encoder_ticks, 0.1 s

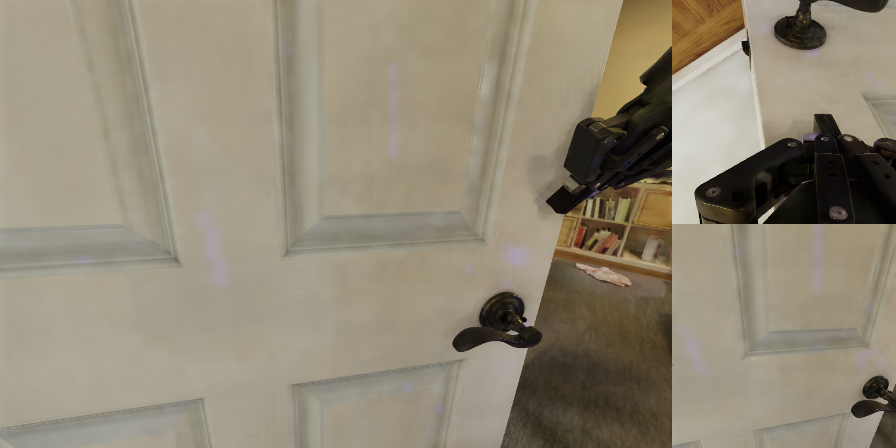R joints -2 -39 30 -162 -6 153 65, 413 144 294, 52 -14 -84, 51 84 17, 0. Camera 403 540 361, 63 -71 -30, -75 -67 1
2031,1603,2385,199,1979,3789,2792,0

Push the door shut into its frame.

1991,1663,2358,222,1947,3844,2738,0
